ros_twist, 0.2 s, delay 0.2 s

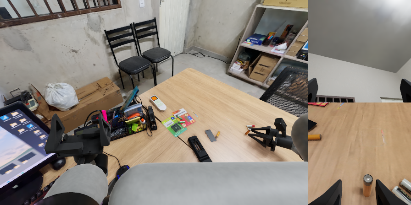R 389 -417 40, 62 68 -40, 74 -68 -2, 36. L 239 241 372, 26 -18 95, 19 -95 -23, 89. Base. Camera 64 61 602, 70 2 -72, 0 -100 -2

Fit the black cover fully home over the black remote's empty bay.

right_twist: {linear: {x: 0.011, y: -0.010, z: 0.072}, angular: {x: -0.03, y: -0.02, z: 0.00}}
right_gripper: {position: 0.050}
left_twist: {linear: {x: 0.000, y: 0.000, z: 0.000}, angular: {x: 0.00, y: 0.00, z: 0.00}}
left_gripper: {position: 0.089}
cmd_vel: {linear: {x: 0.000, y: 0.000}, angular: {z: 0.00}}
